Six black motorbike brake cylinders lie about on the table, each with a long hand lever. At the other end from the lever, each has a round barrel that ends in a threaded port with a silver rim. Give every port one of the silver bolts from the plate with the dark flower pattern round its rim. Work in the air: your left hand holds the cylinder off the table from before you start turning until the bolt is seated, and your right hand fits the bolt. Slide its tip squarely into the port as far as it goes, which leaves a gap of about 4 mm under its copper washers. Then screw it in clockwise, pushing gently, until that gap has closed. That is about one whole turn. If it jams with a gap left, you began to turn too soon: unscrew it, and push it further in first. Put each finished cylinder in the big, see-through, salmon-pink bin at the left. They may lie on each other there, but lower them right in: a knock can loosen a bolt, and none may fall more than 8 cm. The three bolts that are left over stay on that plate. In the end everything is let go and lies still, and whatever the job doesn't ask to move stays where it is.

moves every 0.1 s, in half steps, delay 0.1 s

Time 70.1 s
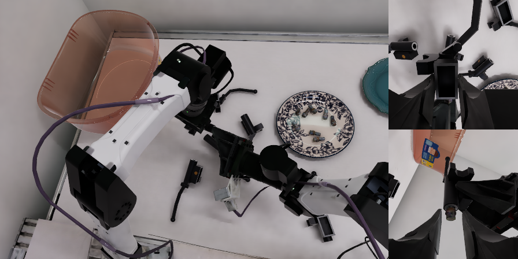C565 R485676325416515552469408477020 L476675331475594525553492584028

R498502498500498500487
R498502498500498500487
R498502500500500500487
R497500505
R496500511
R496498511462506523490
R496498509423512548490
R494498509386518567490
R493500507366520579490
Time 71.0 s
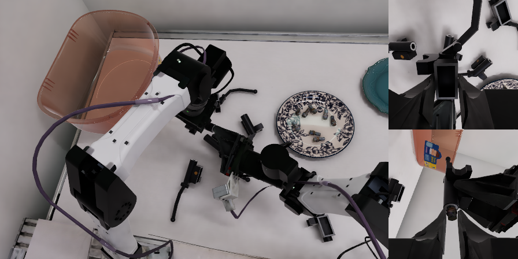C565 R485675326415513551484401499014 L477675331475593526553491584028

R493502505356520583490
R495504505351522584490
R495506505349522584490
R494510503345522585490
R494512501343522585490
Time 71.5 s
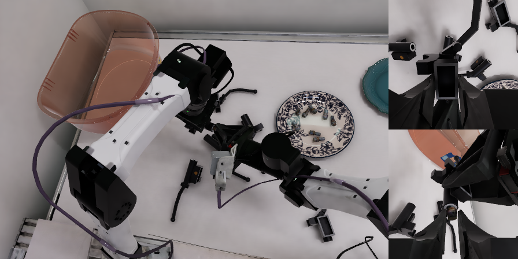C565 R486675329415512552532434568014 L476675331474593526553491585028

R494512499343520587490
R495514497343520585490
R493514493343518585490 L501500496
R491516494343518585490 L502500498
R487514494345516587490
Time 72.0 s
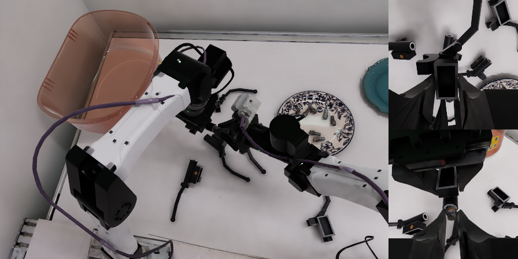C565 R488676329416513553555528579014 L477675331475594525553491584028

R484514493345516589490
R484514493345516589490
R484512493347516589490
R484510493349516588490 L501500504
R486506492350516590490 L503500506
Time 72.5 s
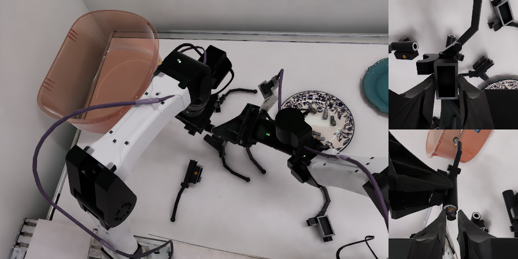C565 R486679328417515553526595515013 L476675331474593525553492585028

R488506490352516592490 L505500503
R490502492390512569490 L505500503
R491498496431506543490 L504500501
R497496492463502523539
R498496488482498513539
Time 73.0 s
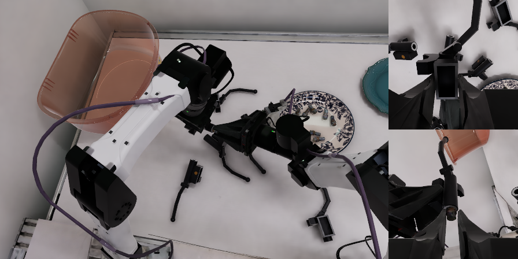C565 R486679328416516552489589455016 L477675331475593525553491584028

R500498488491498508535 L500504498
R498500486537490479500 L498504500
R494496489579484453500 L496504501
R492494489616478432500 L496504501
R490488492636474420500 L496504501
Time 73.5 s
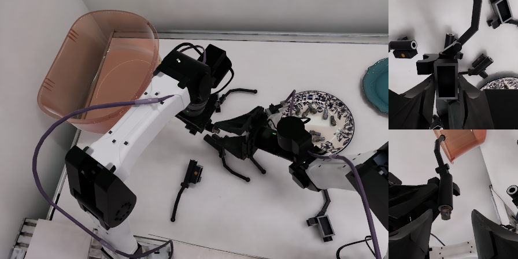C565 R487681326416517552501596471052 L477675331476594525554492584028

R491482496647472414500 L496504501
R490482500653472411500 L496502501
R490486502654472409500 L496502501
R488490502654472407500 L496502501
R484490501654472407500 L496504501
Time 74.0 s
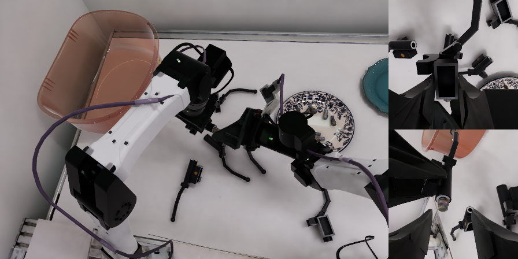C565 R488681326415516551544575550052 L477675331476594525554491584028

R487488506656474407500 L496502501
R492482510658476408500 L496502501
R494480513660478408500 L496502501
R496482513660478408500 L496502501
R499488508658480408500
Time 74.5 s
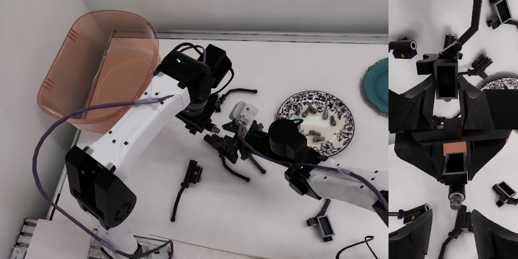C565 R487679327414516549547485587052 L477675331475594525554491584028

R501492506658480406500
R501486506658478408500
R497480507659478410500
R495484507659478410500 L500504498
R492494503657478411500 L500504498
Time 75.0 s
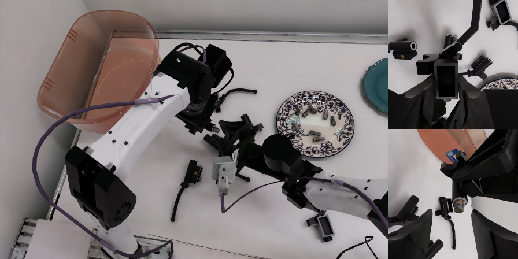C565 R487677327415515551507409540052 L477675331475593525553491584028

R492500499654478409500
R491496497616484432500
R491488496578490457500
R491484497543494480500
R491490497525498489500
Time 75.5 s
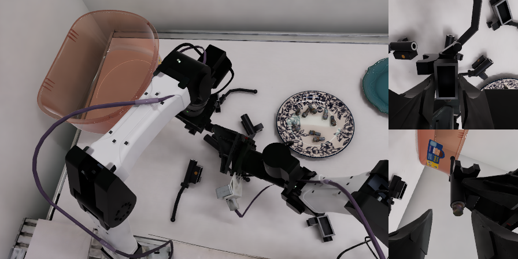C565 R486676326415515551471407479052 L477675331475593525553492584028

R493500497513500494500
R493504497507500495500
R495508497
R495508497
R495506497
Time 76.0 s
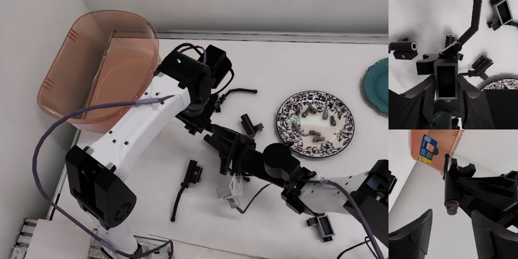C565 R486676326416514552468409473052 L477675331475593525553492584028

R496504499
hold
hold
hold
hold
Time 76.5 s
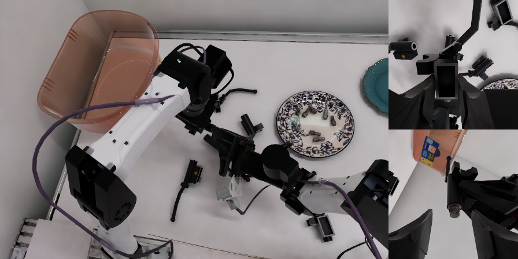C565 R486677326416515552468409473052 L477675331475593525553492584028

hold
hold
hold
R500496500
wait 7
R498496500502500500460
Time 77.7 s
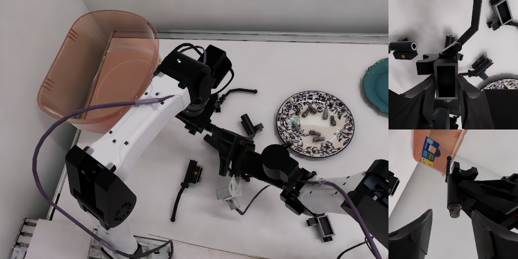C565 R486677326416515552468409474052 L477675331475593525553492584028

R498496500502500500460
R500496500500500500460
R500502500500500498485
R500502500500500498486
R500502500500500498486
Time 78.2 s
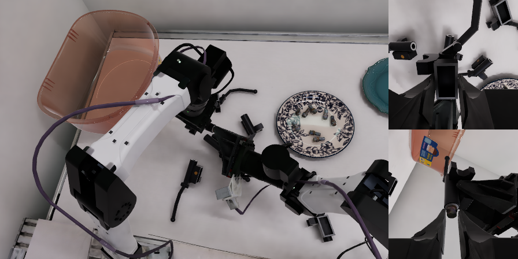C565 R485676326415514552469409473015 L477675331475593525553491584028

R494498503
R491492506
R491492506459506522490
R491492506421512547490
R494492503386518567490 L506500497
R496494503368522579490 L506500497
R496494503357524585490 L506500497
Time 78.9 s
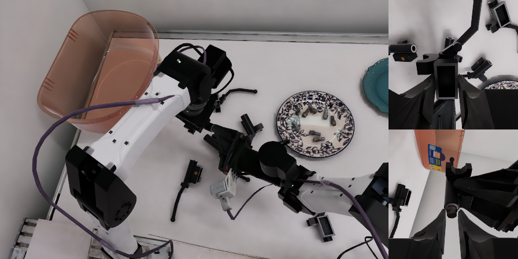C565 R485675327415515551489401512015 L476675331474593526553491584028

R496496503352524590490 L506500497
R499498504350524590490 L506500497
R498500502348524593490 L506500499
R500502502348524591490 L506500501
R500502500346522591490 L504500501
